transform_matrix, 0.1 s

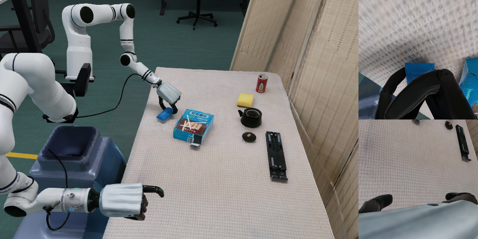R 320 -386 188, 43 61 -67, 88 -11 46, 81, tips -15 79 140, -19 147 149, -28 76 93, -40 83 74, -56 82 64. L 332 262 15, -14 -24 -96, 87 -50 0, 36, tips 22 92 123, 39 121 144, 35 79 83, 45 82 66, 66 81 64. Camera 428 -874 854, -3 79 -62, 100 4 0
right matrix: -0.209 0.880 0.427 0.320 0.785 -0.110 0.610 -0.386 0.584 0.462 -0.668 0.188; gripper: 0.081; thumb: -0.015 0.079 0.140; index: -0.019 0.147 0.149; middle: -0.028 0.076 0.093; ring: -0.040 0.083 0.074; little: -0.056 0.082 0.064
left matrix: 0.476 0.868 -0.139 0.332 0.835 -0.496 -0.239 0.262 -0.276 -0.003 -0.961 0.015; gripper: 0.036; thumb: 0.022 0.092 0.123; index: 0.039 0.121 0.144; middle: 0.035 0.079 0.083; ring: 0.045 0.082 0.066; little: 0.066 0.081 0.064

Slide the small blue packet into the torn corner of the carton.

right matrix: -0.157 0.909 0.385 0.331 0.742 -0.149 0.654 -0.355 0.652 0.389 -0.651 0.184; gripper: 0.056; thumb: -0.013 0.086 0.135; index: -0.021 0.138 0.150
left matrix: 0.478 0.868 -0.134 0.335 0.833 -0.497 -0.243 0.261 -0.277 0.004 -0.961 0.052; gripper: 0.000
